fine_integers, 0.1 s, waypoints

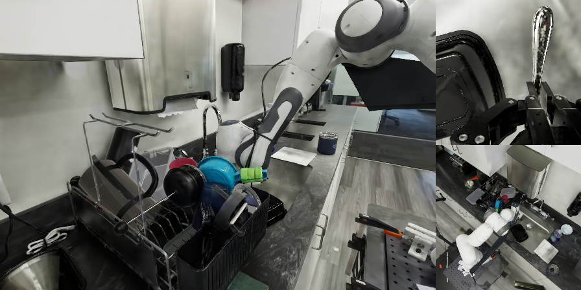R 613 5 -70, 1 1 -100, 63 78 1, 11. Camera 256 568 437, 54 -77 -34, -82 -57 -1
61315,488,-6956,10416,29574,138,1080

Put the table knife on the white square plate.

60608,348,-5906,10469,29627,-59,0
